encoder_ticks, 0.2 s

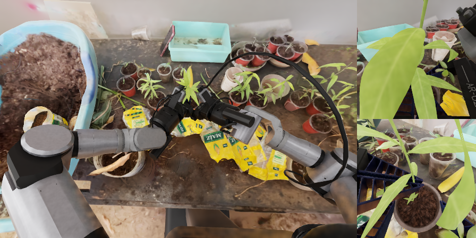R joints -51 -31 56 -89 -32 31 -69, 499 78 79, 57 66 -49, 76 -65 0, 83. L joints 108 156 79 -108 -40 40 -38, 507 87 128, 80 -52 -31, -55 -84 0, 6. Camera 181 127 732, 33 1 -94, 2 -100 0
1468,1694,2681,1035,1681,2403,1263,83,3272,3828,2944,815,1591,2501,1618,6

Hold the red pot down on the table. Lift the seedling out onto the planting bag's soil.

1468,1694,2681,1035,1680,2403,1263,42,3272,3828,2944,815,1591,2501,1618,0
